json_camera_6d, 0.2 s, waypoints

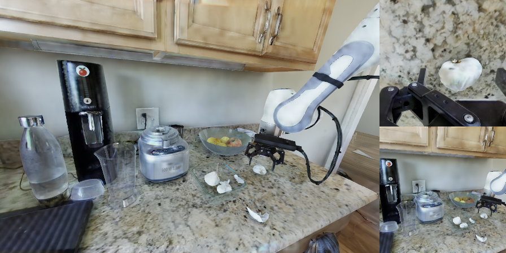R 321 187 630, -6 95 29, -91 -17 38, 88. Camera 389, 5 -95 -31
{"arm": {"position": [0.321, 0.187, 0.630], "rotation": [-0.412, 0.243, -0.878, -0.909, -0.175, 0.379], "gripper": 0.088}}

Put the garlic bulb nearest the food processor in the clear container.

{"arm": {"position": [0.322, 0.195, 0.637], "rotation": [-0.408, 0.264, -0.874, -0.912, -0.171, 0.373], "gripper": 0.088}}
